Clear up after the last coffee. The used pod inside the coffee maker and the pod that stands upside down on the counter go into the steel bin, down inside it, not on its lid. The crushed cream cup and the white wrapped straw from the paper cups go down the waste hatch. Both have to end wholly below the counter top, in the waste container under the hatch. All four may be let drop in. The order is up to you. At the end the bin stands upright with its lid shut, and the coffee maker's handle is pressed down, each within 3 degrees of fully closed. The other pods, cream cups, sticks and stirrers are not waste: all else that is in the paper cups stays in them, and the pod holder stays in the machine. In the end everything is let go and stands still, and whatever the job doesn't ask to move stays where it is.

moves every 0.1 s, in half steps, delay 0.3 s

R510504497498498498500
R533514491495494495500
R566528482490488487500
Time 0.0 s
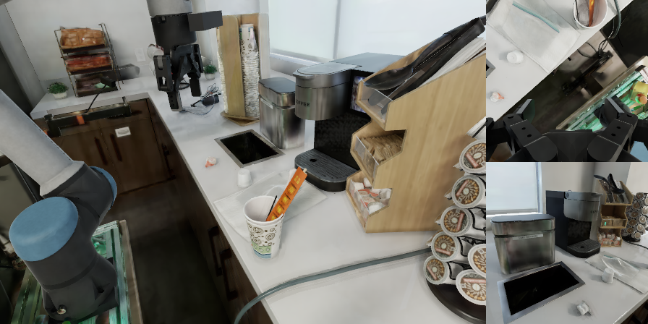C530 R472545390499600501474501404085

R595544474486482484500
R615554467481478479500
R624560462477476479500
R624562462475476477500
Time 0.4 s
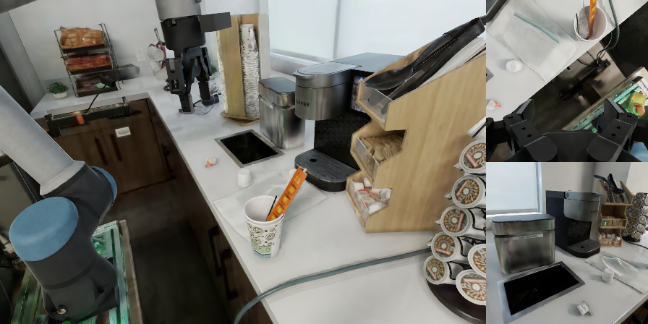C530 R482548387506600496480497402085

R616562463473478480500
R600558465475480479500
R581548470477484483500
R557538478482488488500
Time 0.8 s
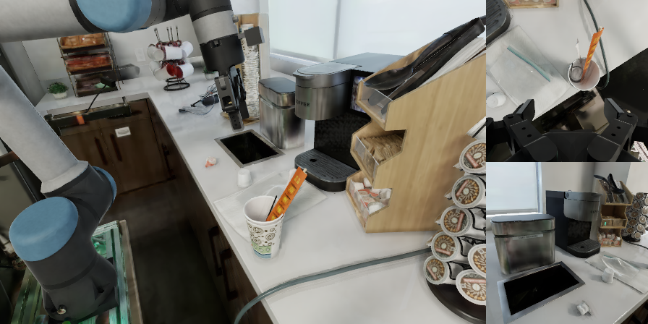C530 R505558380522596483493484402085

R535526487489492493500
R513518494496496499500
R500510498
R496508499
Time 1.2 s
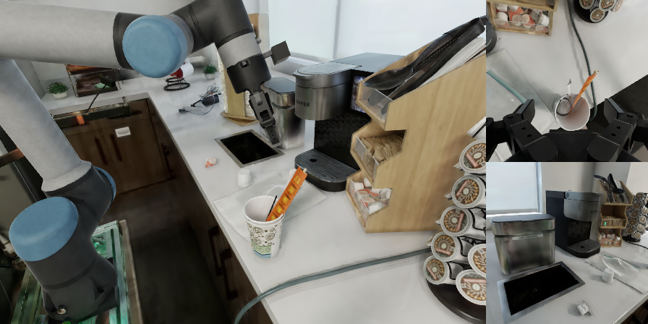C530 R518564376534591474499473404085

R496506499
R496506501
R496506501
R498504500
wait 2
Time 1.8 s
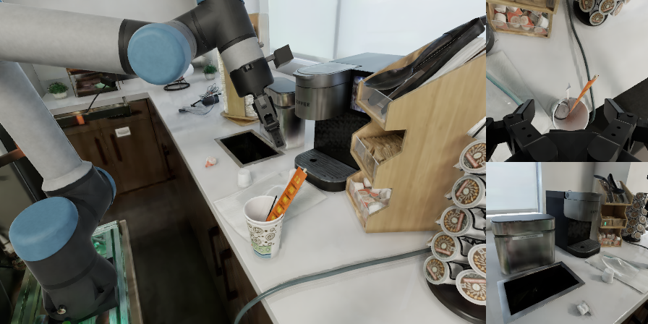C530 R518565376533591474499473404085

hold
R502508498500500500460
R503514495500500500460
R503518495500498500460
R506518497500498500460
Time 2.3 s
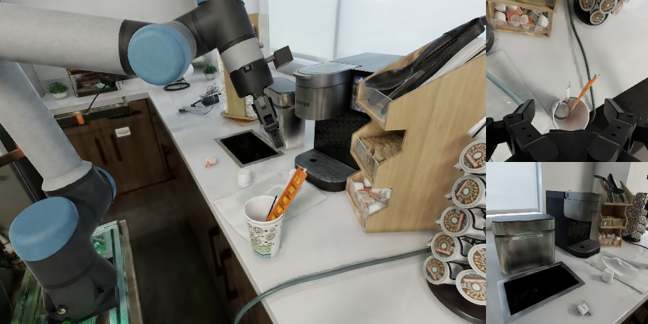C530 R518566376533591474499473404085

R506518497500498500464
R505518495500500500474
R505518495500500500483
R505518495
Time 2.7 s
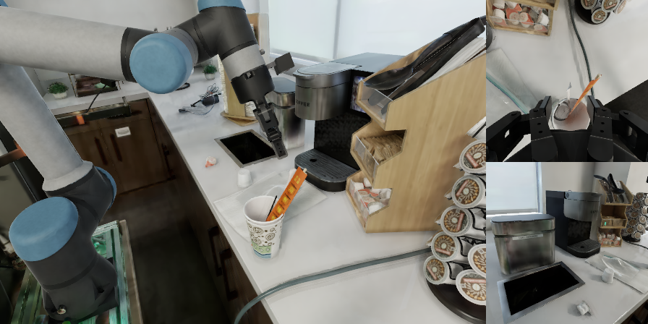C530 R519569375533591474500473404036

R507518495500498500500
R505516495
R507520495
R509522495
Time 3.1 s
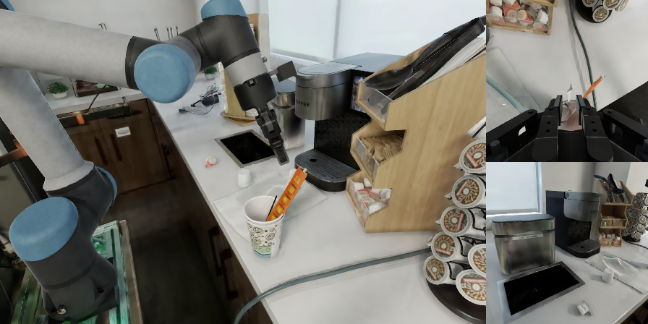C530 R519572374533591474501473404018

R511526492
R511524492
R511526492
R511524494
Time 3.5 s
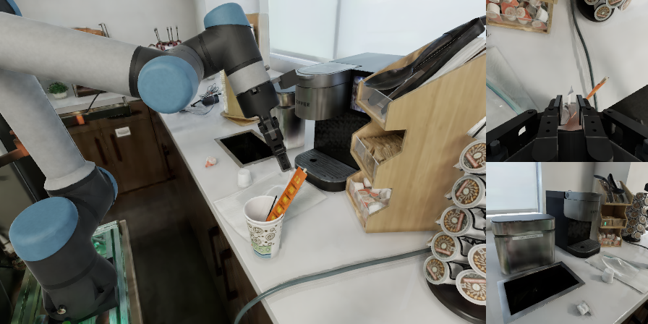C530 R521576373533591475501473404018

R507516495500500498481
R504506497500500498481
R500500500500500500482
R500498500500500500495
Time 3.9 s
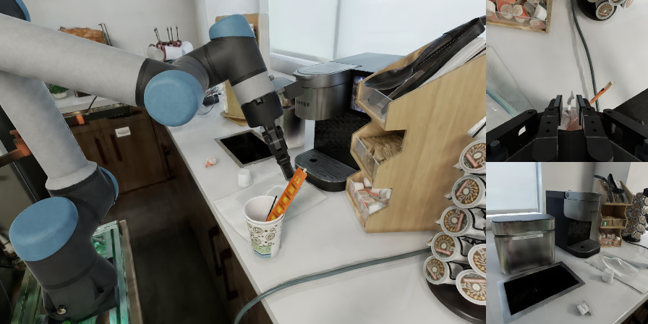C530 R522580372533591475501473404018

R502498500500500500495
R502498500500500498495
hold
hold
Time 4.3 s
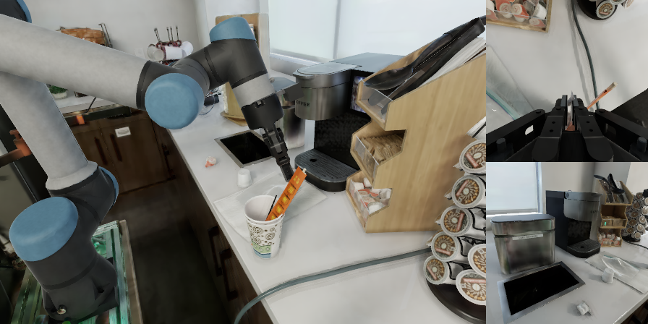C530 R522580372533591475501473404005

hold
hold
R505490503
R509480507
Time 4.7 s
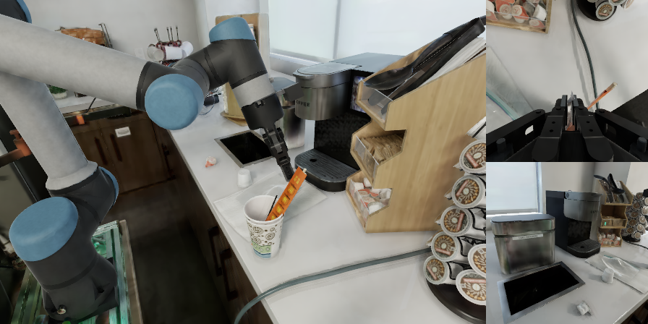C530 R522580372534591474501473404005

R511472508
R511472508
R511472508
R513474508
R513474508
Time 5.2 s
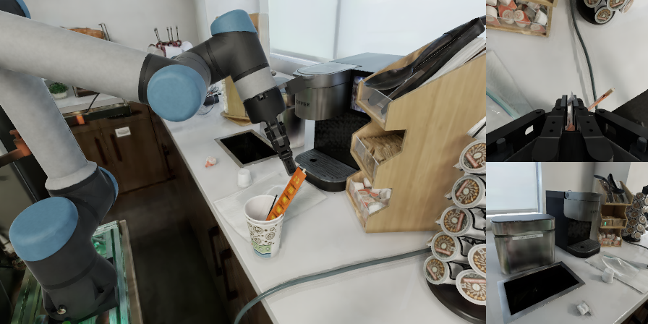C530 R524576373534591474501473404005

R511474508
R511474508
R511474508
R513474508
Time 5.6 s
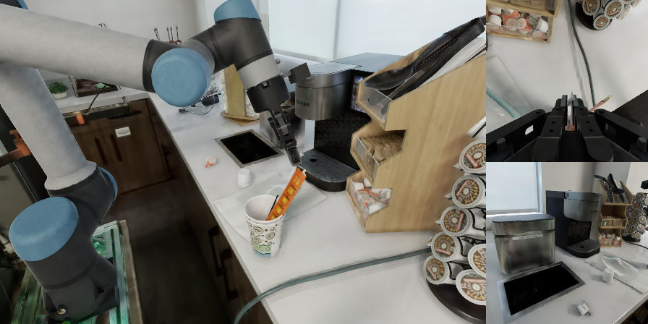C530 R526571374534591474501473404005

R511474508
R511474508
R511474508
R513474508
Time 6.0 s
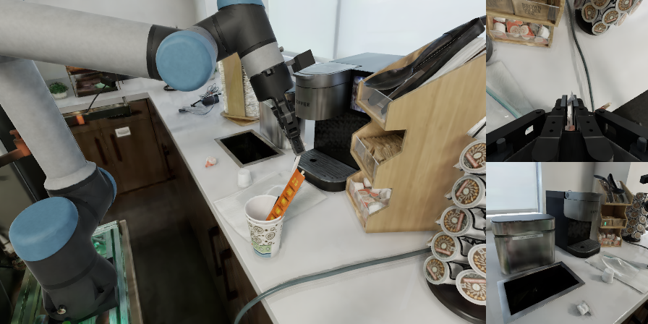C530 R528566376534591474501473404005

R513474508
R513474508
R511474508
R511474508
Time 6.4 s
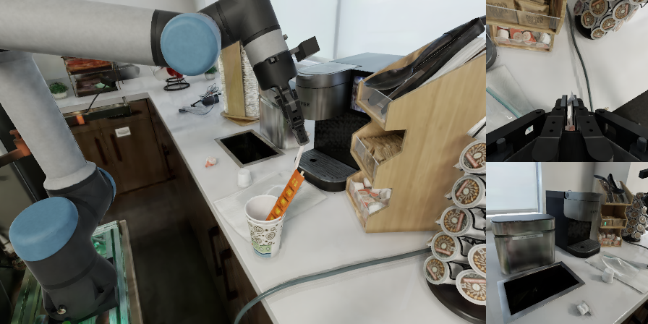C530 R530562377534591474501473404005

R511474508
R514474510
R514474510
R512474510
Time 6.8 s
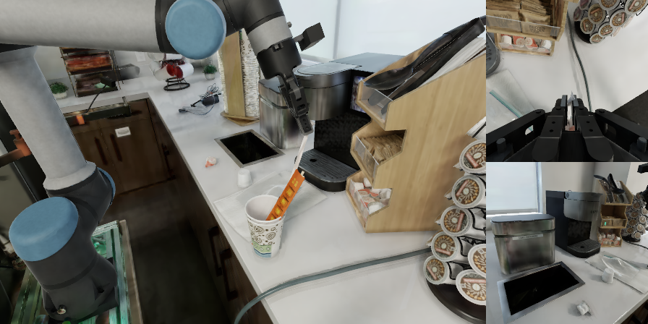C530 R532557379534591474501473404005

R511474508
R511474508
R513474508
R513474508
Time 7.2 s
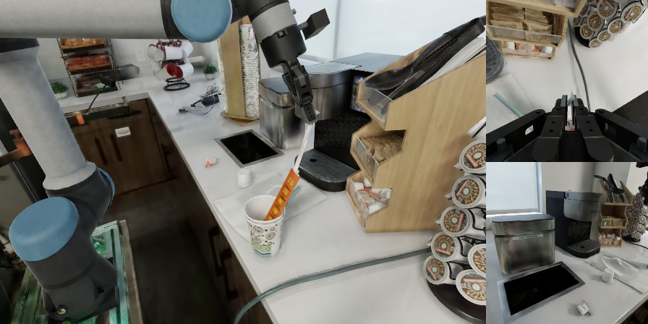C530 R534552380534591474501473404005

R513474508
R507484505
R503494504
hold
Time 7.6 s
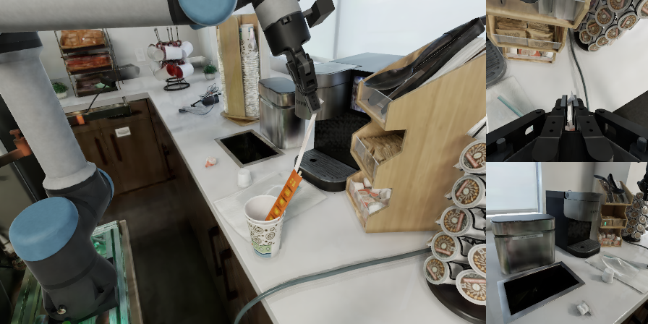C530 R536547381534591474501473404005

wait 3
R503504518500498498495
R509514563503494492495
R511526630506486483495
R502540698509480477495
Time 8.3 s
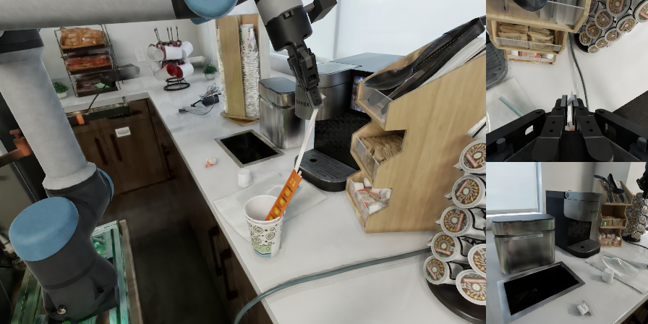C530 R536546382534590474501472404005

R477550750514476472495
R445556783520472469495
R407558794526470470495
R428538688516480482495
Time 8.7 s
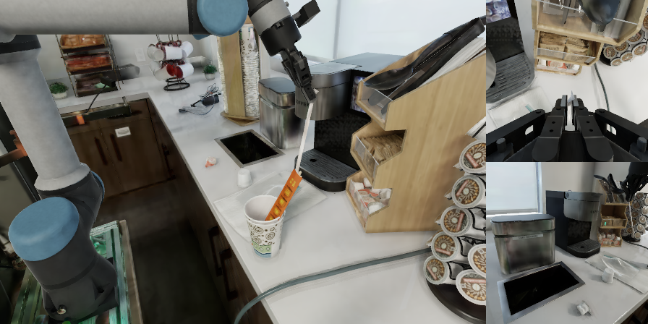C530 R537552414548586483508477403005

R408536675518482485495
R387534674522480485495
R345544712530474482495
R365534657522480487495
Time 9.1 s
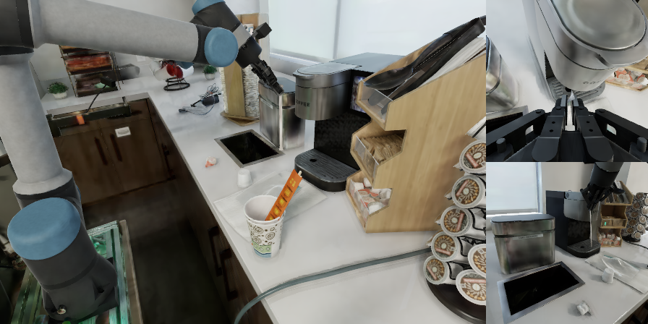C530 R524559454562579501519486403005

R408524594515488494495
R459512540506494499495
R489506508
R498504498
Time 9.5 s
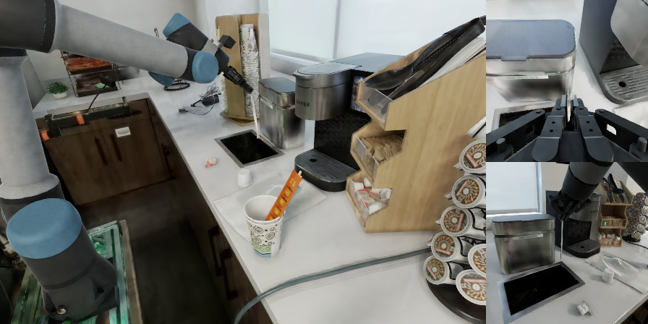C530 R499565486567571522532499405005

hold
hold
hold
hold
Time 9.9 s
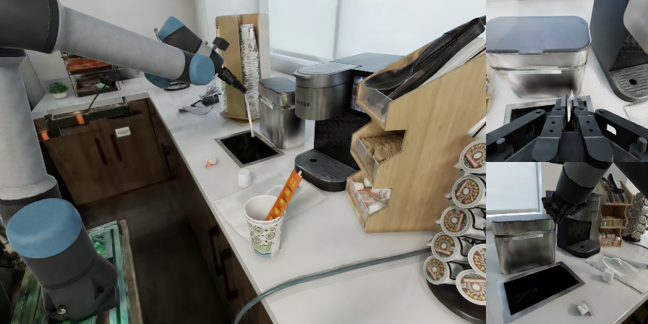C530 R498565487567571523532500405005

R500496500500500500519
R500492500500500500519
R500492500500500500519
R500494500500500500509
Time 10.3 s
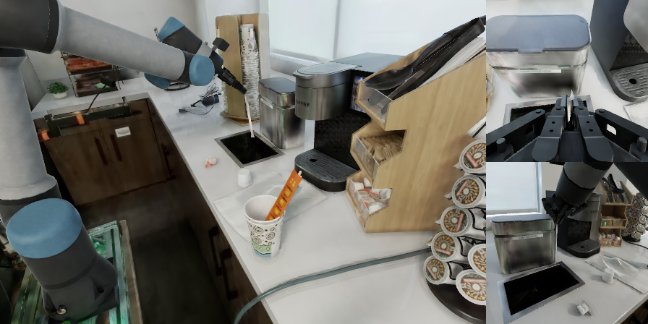C530 R498565487566571523532500405005

R502494500
R502494500
R500496500
hold
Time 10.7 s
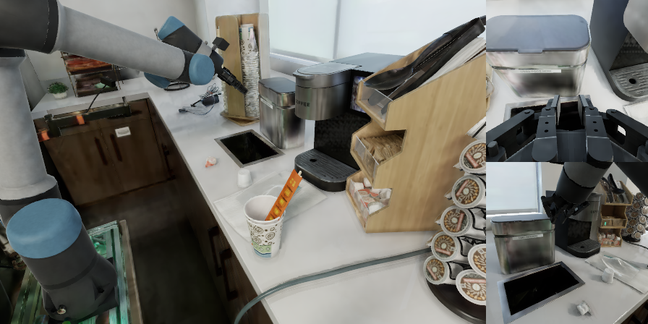C530 R498565487566571523532500405024

hold
R505502509500500500476
R511506521500500498476
R516510528500500500477
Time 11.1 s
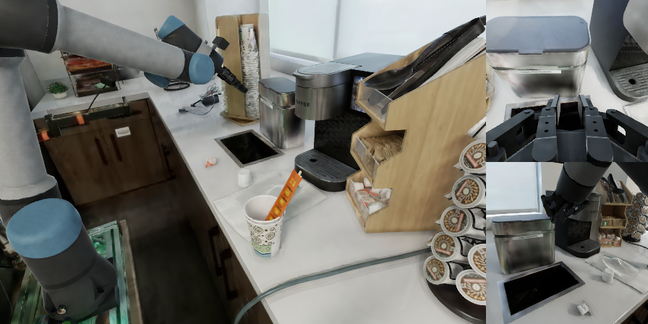C530 R498565487566571523533500405023

R516512528500500500491
R516512526
R516514526
R516514528
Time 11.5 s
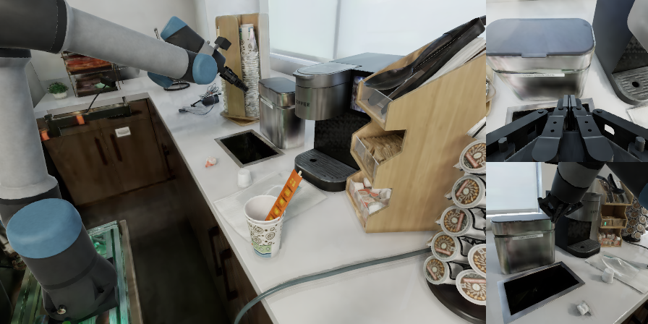C530 R500565490567571523533500405001

R516514528
R516514528
R516514528
R514514528
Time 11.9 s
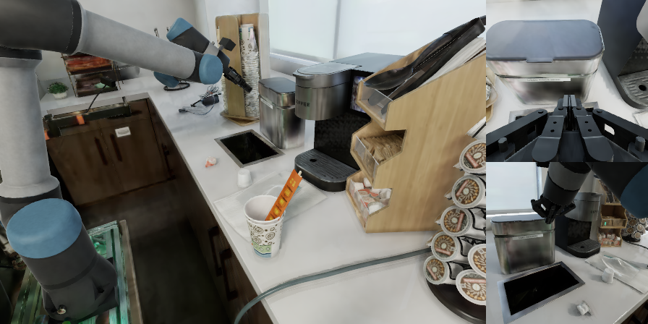C530 R503567495567571523533500405001

R514514528
R514516528
R516516528
R516516528
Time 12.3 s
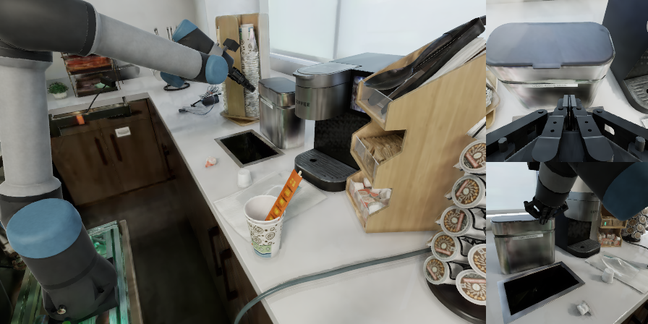C530 R506568500567571523533500405001

R516516528
R514516528
R514516528
R516516526
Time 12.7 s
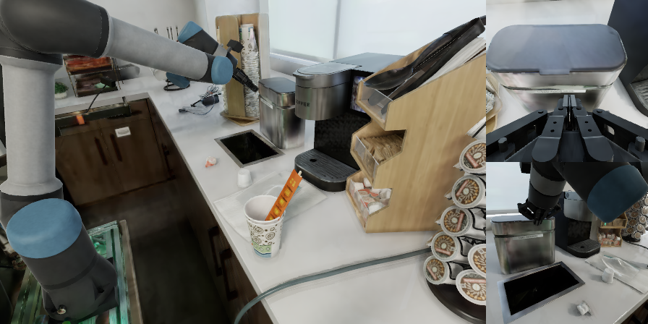C530 R509570505567571523533500405001

R518516524
R519516518
R518514514
R520514509
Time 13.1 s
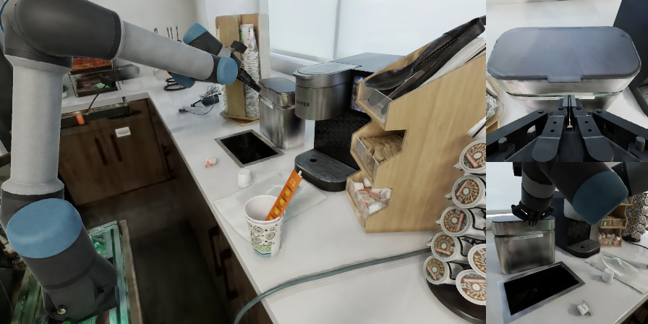C530 R512572509567571523533500405001

R519514507
R515502504
R508486503
R507476503
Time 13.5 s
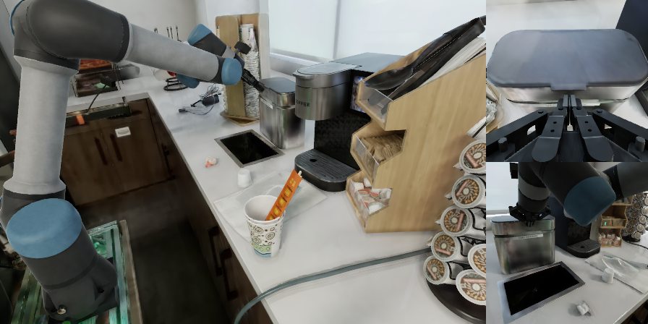C530 R515573511567571523533500405001

R508474503
R515474504
R519474505
R519474505
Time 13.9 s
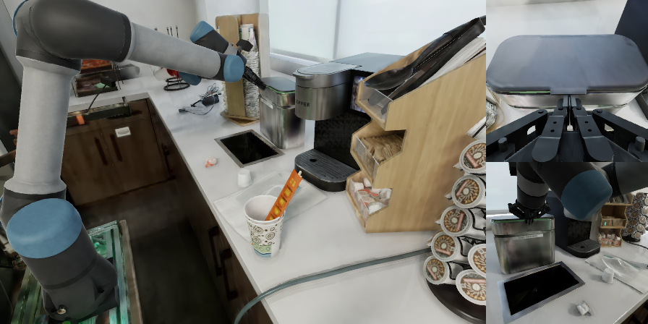C530 R516569512566571523533500405001

R519478505
R519478505
R519478505
R519480505
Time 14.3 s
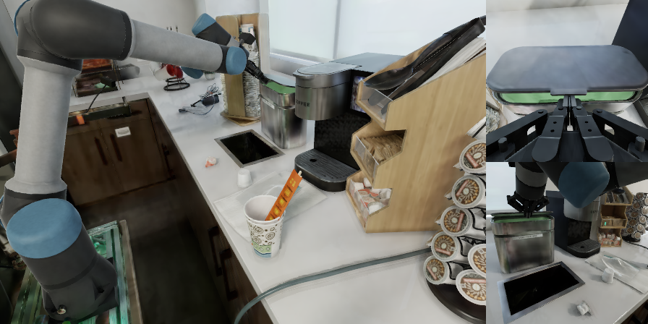C530 R519564513567571523533500405001

R519482507
R521484507
R523486507
R525486506
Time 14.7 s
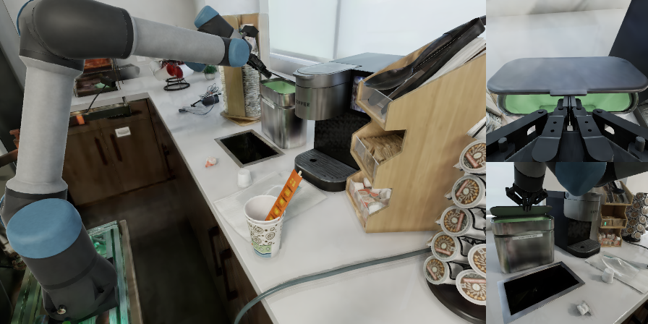C530 R522559514567571523533500405001

R525486508
R525488508
R525490508
R525490508
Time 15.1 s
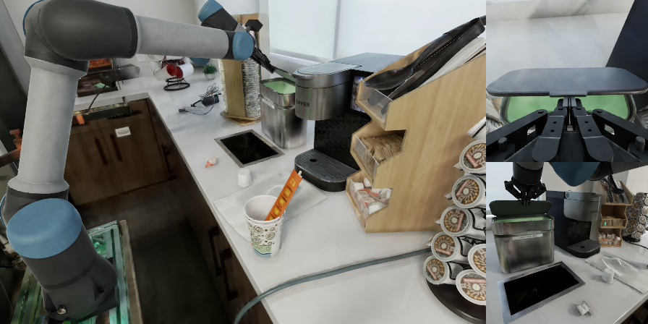C530 R526555515567571523533500405001

R525490508
R527492508
R528494510
R530496510
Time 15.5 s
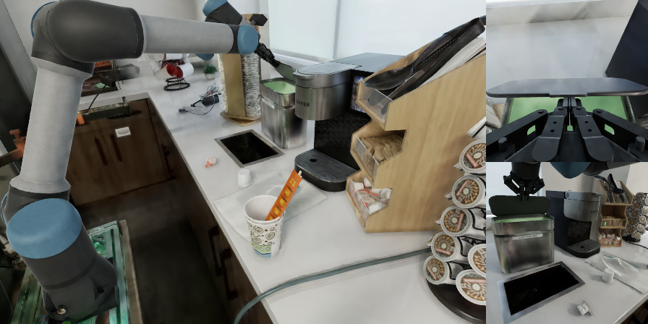C530 R530551517567571523533500405001

R530496510
R532498510
R532500510
R532502512
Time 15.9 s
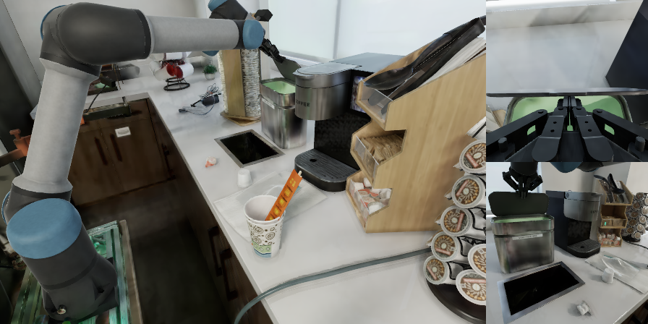C530 R534549518567571523533500405001

R532502510
R530502512
R530504510
R521506507
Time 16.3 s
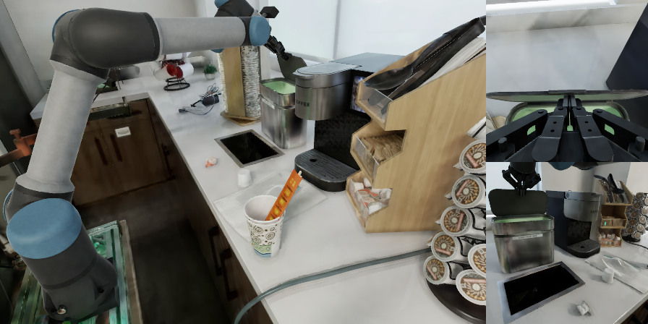C530 R540547520567571523533500405001

R519506505
R519506505
R523506507
R510500503
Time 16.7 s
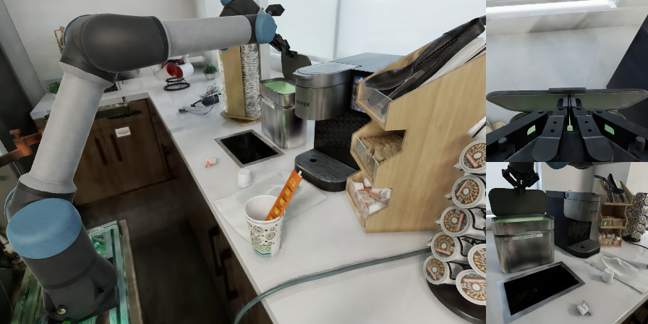C530 R543546521567571523533500405001

R496492499
R487486496
R485482496
R483480496
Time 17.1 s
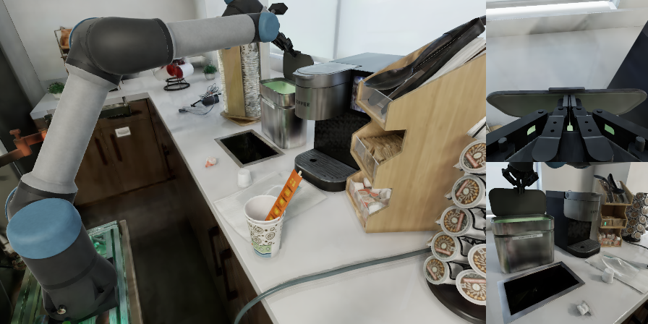C530 R545545522567571523533500405001

R483478496
R490484497
R494494499
hold
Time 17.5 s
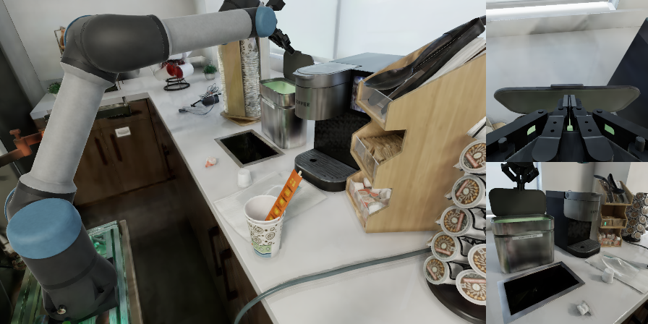C530 R543542521566571523533500405001

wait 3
R503498492
R511492466
R522484428500496502499
R529480389500492502499
R528476357503488504499
